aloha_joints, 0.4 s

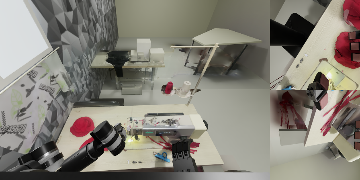R joints 56 -100 -92 -79 -7 -49 -50, 288 -293 106, 61 29 -73, 67 -69 29, 106, tips -34 87 165, 41 198 217, 36 224 192, 34 245 163. L joints 45 102 144 82 19 -116 102, 418 119 110, 57 -55 -61, 13 -67 73, 103, tips -30 -94 162, 30 -197 197, 23 -223 173, 17 -245 146. Torso joints 14. Base. Camera 107 0 884, 73 1 -68, 0 -100 -1
[0.779, 1.778, 2.515, 1.433, 0.331, -2.021, 1.776, 0.84, -0.030, -0.094, 0.162, 0.030, -0.197, 0.197, 0.023, -0.223, 0.173, 0.017, -0.245, 0.146, 0.981, -1.752, -1.614, -1.377, -0.115, -0.856, -0.879, 0.91, -0.034, 0.087, 0.165, 0.041, 0.198, 0.217, 0.036, 0.224, 0.192, 0.034, 0.245, 0.163, 0.014, 0.000, 0.000, 0.000]

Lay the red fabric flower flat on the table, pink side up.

[0.779, 1.828, 2.510, 1.467, 0.380, -2.138, 1.776, 0.84, -0.029, -0.094, 0.162, 0.028, -0.200, 0.200, 0.022, -0.225, 0.175, 0.017, -0.245, 0.146, 0.981, -1.752, -1.614, -1.377, -0.115, -0.856, -0.879, 0.91, -0.033, 0.087, 0.165, 0.041, 0.197, 0.216, 0.036, 0.224, 0.192, 0.033, 0.245, 0.163, 0.014, 0.000, 0.000, -0.002]
